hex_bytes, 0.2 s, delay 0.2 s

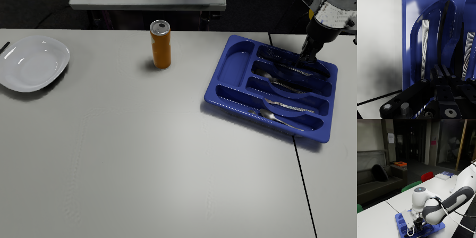R 373 537 458, 2 100 -2, -33 -1 -94, 3. Camera 596, 1 89 45, 100 -1 0

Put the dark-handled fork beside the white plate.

6599707AA8707E272AFFF
